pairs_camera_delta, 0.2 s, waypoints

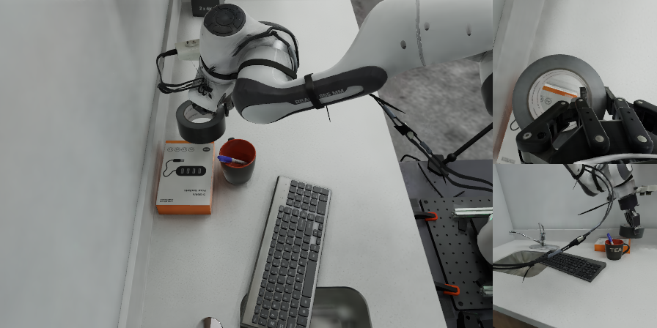R -65 -126 1000, -9 33 94, 95 -25 18, 25. Camera 865, 0 -59 -81

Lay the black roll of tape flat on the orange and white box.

position x=-35 y=+28 z=-12 rotation rx=+1.3 ry=-10.1 rz=-9.1 grip=-25
